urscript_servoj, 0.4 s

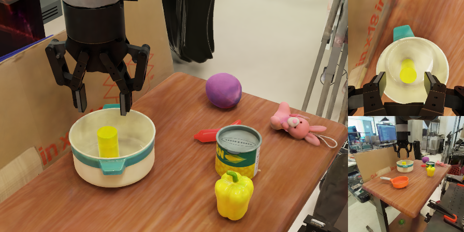R joints -196 -60 91 -121 -90 46, 659 -47 106, 0 0 -100, -88 -48 0, 52. Camera 221 381 494, 49 -67 -56, -81 -59 0
servoj([-3.4169, -1.0559, 1.5886, -2.1064, -1.5691, 0.7983])
rq_move(99)

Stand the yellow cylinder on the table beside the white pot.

servoj([-3.4097, -1.0040, 1.6542, -2.2212, -1.5690, 0.8055])
